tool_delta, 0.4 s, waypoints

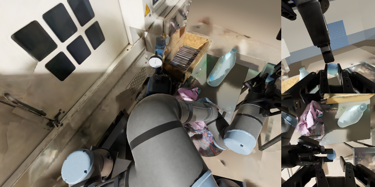R 458 414 299, 0 100 0, 65 0 76, 49. L 454 452 294, 64 0 77, 74 28 -62, 30. Camera 748, -10 86 49, 99 11 0

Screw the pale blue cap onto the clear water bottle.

R500500508500500500499 L497501500500500485475
